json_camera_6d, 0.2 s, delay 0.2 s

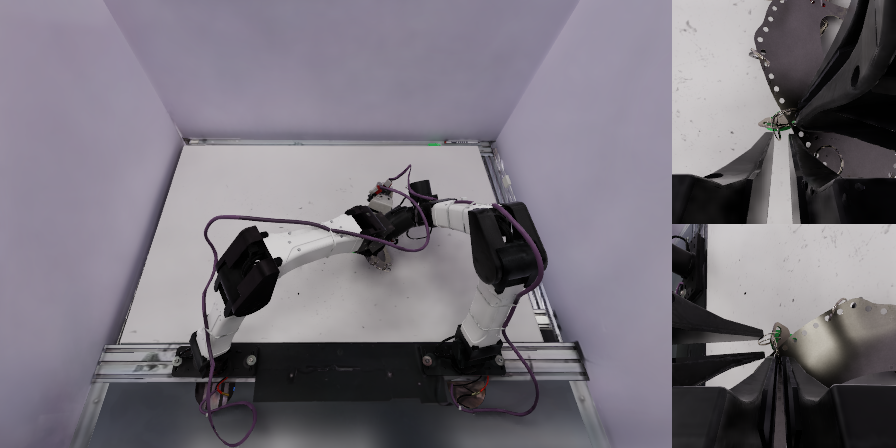R 82 42 872, -96 20 20, 15 -26 95, 2. L 58 54 854, -5 -8 100, 95 30 7, 14. Camera 854, 0 -52 -86
{"right": {"position": [0.082, 0.042, 0.872], "rotation": [-0.243, -0.944, -0.224, 0.146, -0.264, 0.953], "gripper": 0.002}, "left": {"position": [0.058, 0.054, 0.854], "rotation": [0.308, -0.950, -0.057, 0.950, 0.304, 0.072], "gripper": 0.014}}

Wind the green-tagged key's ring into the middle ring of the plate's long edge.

{"right": {"position": [0.082, 0.042, 0.872], "rotation": [-0.243, -0.944, -0.224, 0.146, -0.264, 0.953], "gripper": 0.000}, "left": {"position": [0.055, 0.051, 0.852], "rotation": [0.310, -0.949, -0.059, 0.950, 0.305, 0.071], "gripper": 0.000}}
